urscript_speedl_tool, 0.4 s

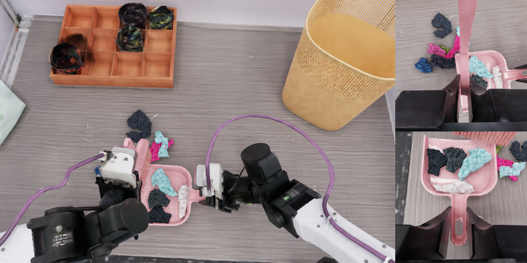R 23 771 178, -86 51 7, 5 -6 100, 25. L -121 711 194, 20 51 84, 98 -8 -18, 10. Camera 863, 1 92 40, 100 -2 0

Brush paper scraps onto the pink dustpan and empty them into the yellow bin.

speedl(in_tool([-0.006, 0.022, -0.097, -0.29, -0.05, 0.48]), a=5) # right
rq_move(255) # right
speedl(in_tool([0.082, -0.230, 0.145, -0.12, 0.27, 0.08]), a=5) # left
rq_move(255) # left
